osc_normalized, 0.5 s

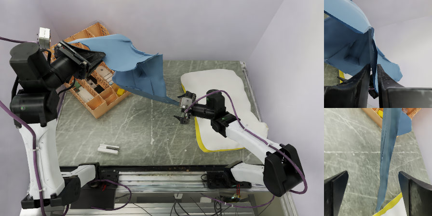R 290 -63 199, 38 88 -30, 84 -18 51, 86. L 262 210 531, 88 -46 -11, -10 -40 91, 14. Camera -182 40 963, 52 -3 -85, -1 -100 4

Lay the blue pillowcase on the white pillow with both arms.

[0.006, 0.013, -0.003, -0.003, -0.011, -0.001, 0.03, 0.000, 0.000, 0.000, 0.000, 0.000, 0.000, 1.00]
